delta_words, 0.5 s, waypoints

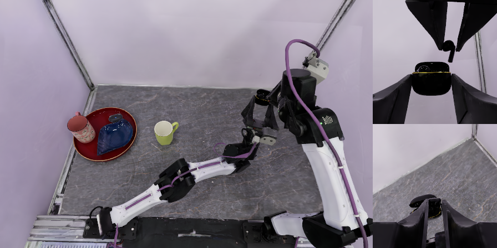R 297 515 456, 30 36 88, 86 29 -41, 18. L 265 569 456, 22 -77 60, 97 11 -21, 54. Camera 939, 1 84 54, 100 -1 0

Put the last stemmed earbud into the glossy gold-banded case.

R left 10 up 3 near 1 tipaway 4 ccw 1 close 7 L right 0 tipaway 0 close 23
